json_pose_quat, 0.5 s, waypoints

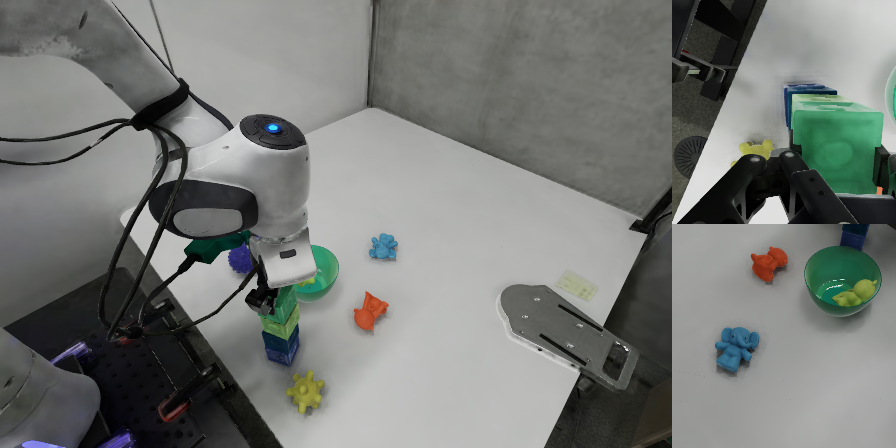R 363 -93 202, -3 13 -99, 92 38 2, 48. Camera 191 -414 706, 52 52 -68, 71 -70 1
{"arm": {"position": [0.363, -0.093, 0.202], "rotation": [0.050, -0.553, -0.831, -0.045], "gripper": 0.048}}

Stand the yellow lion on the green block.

{"arm": {"position": [0.365, -0.094, 0.205], "rotation": [0.050, -0.552, -0.831, -0.046], "gripper": 0.087}}
